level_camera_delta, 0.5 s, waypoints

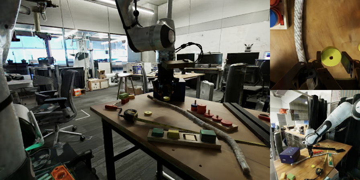R 148 183 666, 5 100 0, -94 5 -33, 36. Camera 259, 0 21 98, 100 2 0

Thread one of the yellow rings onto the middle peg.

R555494463503498500465
